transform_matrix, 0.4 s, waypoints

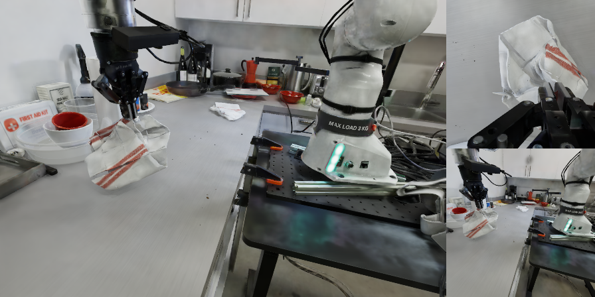R 480 156 207, -3 -8 -100, 22 97 -8, 9. Camera 179 567 373, 17 -87 -45, -97 -23 7
matrix: -0.974 0.224 -0.033 0.480 0.226 0.971 -0.076 0.156 0.015 -0.081 -0.997 0.207; gripper: 0.009

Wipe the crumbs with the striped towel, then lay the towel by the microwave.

matrix: -0.967 0.251 -0.032 0.493 0.253 0.962 -0.100 0.211 0.005 -0.105 -0.994 0.204; gripper: 0.000
